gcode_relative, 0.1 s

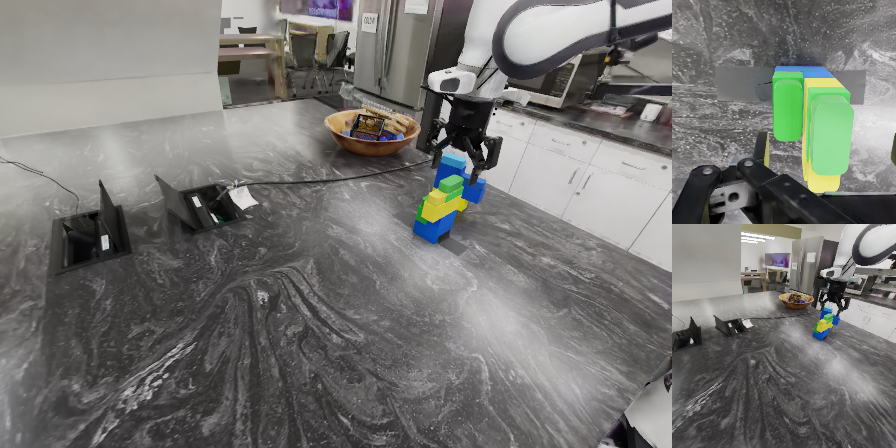R 508 -88 162, 1 -1 -100, -96 29 -1, 88. Camera 382 576 464, 43 -69 -57, -83 -55 4

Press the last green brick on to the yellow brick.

G91 G1 X-2.6 Y1.3 Z7.0 A0.0 B0.0 C0.0 S88.2
